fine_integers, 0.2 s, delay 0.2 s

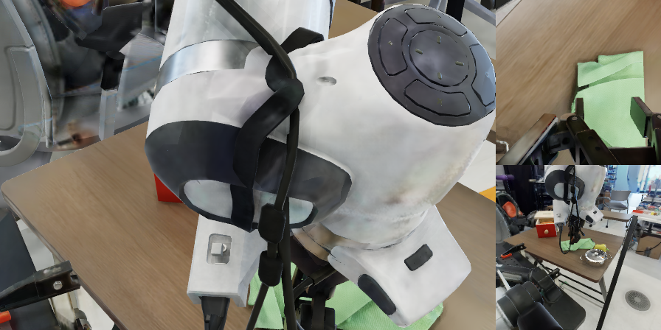R 544 16 71, 8 44 -90, 50 76 41, 51. Camera 308 -349 527, 36 72 -59, 89 -45 0
54407,1560,7093,-8030,-29093,-7032,5084

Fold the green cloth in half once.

54068,-233,15441,-8025,-29096,-7045,4982
